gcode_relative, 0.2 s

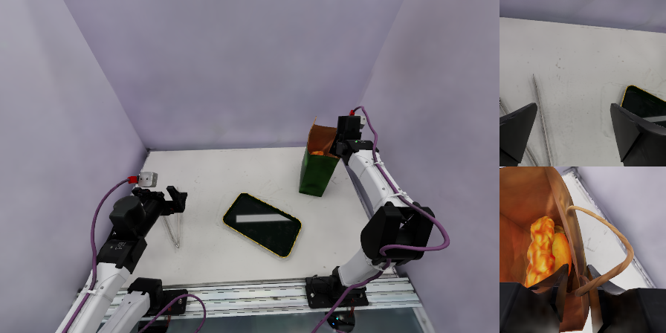R 456 -391 261, 71 -45 -54, -53 -85 1, 25. L 291 253 231, 95 -18 -25, -13 -97 20, 87. Camera -93 -3 819, 65 -3 -76, -4 -100 0

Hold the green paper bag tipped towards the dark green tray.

T1 G91 G1 X0.2 Y-0.2 Z0.7 A0.1 B-0.2 C-0.1 S0.0
